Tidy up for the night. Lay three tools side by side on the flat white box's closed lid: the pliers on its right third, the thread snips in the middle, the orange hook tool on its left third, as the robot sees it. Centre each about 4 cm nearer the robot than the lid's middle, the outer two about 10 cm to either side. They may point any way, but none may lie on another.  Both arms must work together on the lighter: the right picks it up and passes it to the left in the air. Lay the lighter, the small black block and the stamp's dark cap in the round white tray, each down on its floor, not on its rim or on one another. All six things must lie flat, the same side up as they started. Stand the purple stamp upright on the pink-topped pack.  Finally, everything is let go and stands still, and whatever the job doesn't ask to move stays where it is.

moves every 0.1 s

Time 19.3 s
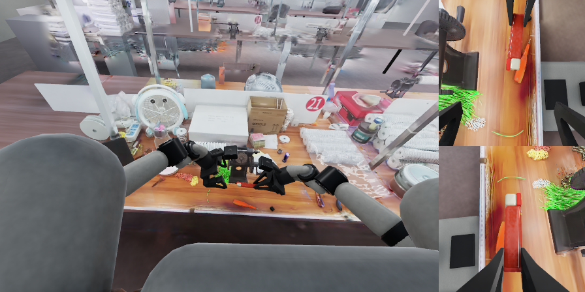C546 R538649335428569506510501600016e607590250 L512640339561579498497500400089e430583270

R483500500502490500490
R493497502501496500490
R497497502
R499497500
R499497500
R499497501
R499497501
R499497500
R499498500
R500498500
hold
R500498500
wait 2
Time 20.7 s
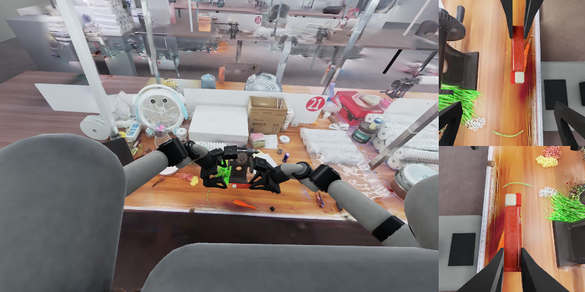C546 R535649336428569503503499600016e605591253 L512640339561579498497500400089e430583270

L504504499500501500460
L509508497500501500460
L518516492500501500470
L525521490500502499491
L522518493
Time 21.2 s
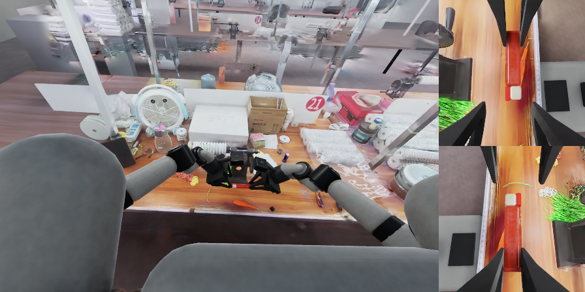C546 R535649336428569503503500600016e605591253 L519646337561579496494499400044e433586271

L518512496
L513505500
L512504500
L507503499
L503501499
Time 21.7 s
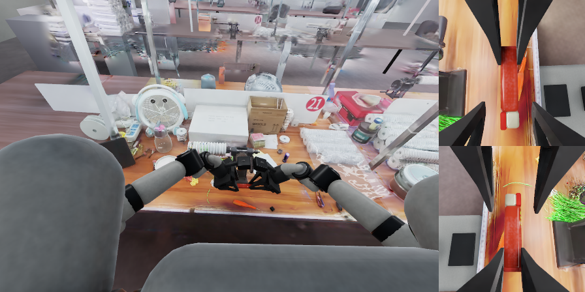C546 R535649336428569503503500600016e605591253 L524649336562579496493500400045e437589272

L500501500501499500464
L500501500501499500464
L500501500500499500478
L500501500500499501493
L500500500500499500493
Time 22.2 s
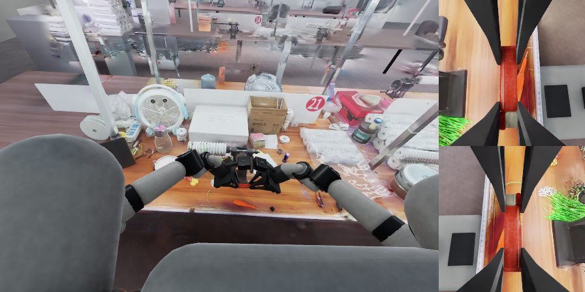C546 R535649336428569503504499600016e605591253 L524649336562579496494500400016e437589271

L500500500500499500493
hold
hold
hold
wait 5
R500499500500500500521
